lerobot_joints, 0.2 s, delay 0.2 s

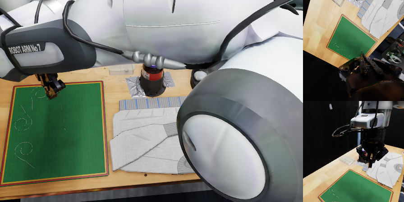R joints 10 13 31 -111 -8 124 -84, 458 387 232, -3 1 -100, -79 -61 2, 0. Camera -8 214 856, 57 -10 -81, -6 -100 8
{"j1.pos": 10.4, "j2.pos": 13.4, "j3.pos": 31.3, "j4.pos": -111.5, "j5.pos": -7.7, "j6.pos": 123.6, "j7.pos": -83.6, "grip.pos": 1}

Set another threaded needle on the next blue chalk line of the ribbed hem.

{"j1.pos": 6.9, "j2.pos": 1.4, "j3.pos": 28.2, "j4.pos": -125.0, "j5.pos": -1.8, "j6.pos": 127.8, "j7.pos": -69.7, "grip.pos": 0}
